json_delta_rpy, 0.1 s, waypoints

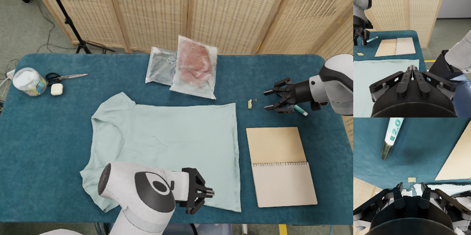R 654 -364 59, 3 72 -70, -100 4 0, 54. L 289 -124 143, 0 -76 -65, -100 0 0, 1. Camera 246 -31 853, 36 2 -93, 7 -100 0

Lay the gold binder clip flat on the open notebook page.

{"right": {"position": {"x": -0.3, "y": 5.0, "z": -5.0}, "rotation": {"roll": -0.4, "pitch": -0.4, "yaw": 0.0}}, "left": {"position": {"x": 1.1, "y": -0.2, "z": -0.4}, "rotation": {"roll": 0.1, "pitch": 0.0, "yaw": 0.0}, "grip": 0.00}}
